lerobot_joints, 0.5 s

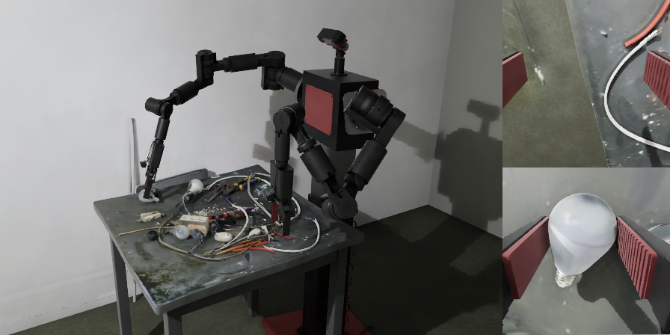R joints -5 66 5 -39 90 60 47, 703 -176 48, 32 9 -94, -10 -99 -13, 51. L joints 50 72 -95 -113 -49 142 -49, 372 453 132, -1 -3 -100, -3 -100 3, 86. Camera 939 1739 850, -32 -88 -34, -94 34 0
{"right_j1.pos": -5.2, "right_j2.pos": 66.2, "right_j3.pos": 5.0, "right_j4.pos": -38.9, "right_j5.pos": 90.1, "right_j6.pos": 60.2, "right_j7.pos": 46.9, "right_grip.pos": 60, "left_j1.pos": 50.4, "left_j2.pos": 72.4, "left_j3.pos": -95.3, "left_j4.pos": -112.9, "left_j5.pos": -49.1, "left_j6.pos": 141.6, "left_j7.pos": -49.3, "left_grip.pos": 100}

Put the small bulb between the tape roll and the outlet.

{"right_j1.pos": -5.6, "right_j2.pos": 66.5, "right_j3.pos": 4.8, "right_j4.pos": -39.0, "right_j5.pos": 89.8, "right_j6.pos": 59.5, "right_j7.pos": 47.5, "right_grip.pos": 52, "left_j1.pos": 50.4, "left_j2.pos": 72.4, "left_j3.pos": -95.3, "left_j4.pos": -112.9, "left_j5.pos": -49.1, "left_j6.pos": 141.6, "left_j7.pos": -49.3, "left_grip.pos": 100}
